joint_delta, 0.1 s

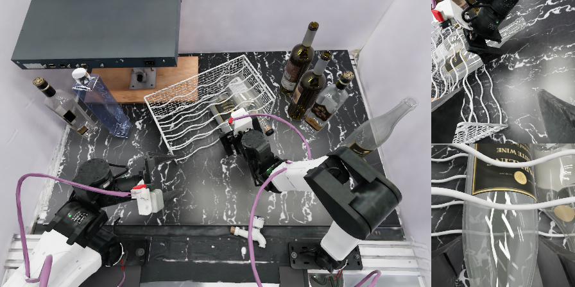R joints 39 106 37 47 16 -5, 376 -61 52, 86 36 -36, 44 -88 18, 78. L joints -25 35 22 -6 47 48, 182 108 185, 29 -93 -22, -83 -13 -54, 86. Camera -9 -7 789, 42 2 -91, 1 -100 -2

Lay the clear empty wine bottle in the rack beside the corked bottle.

R495506512483477501459 L500500499500500500501
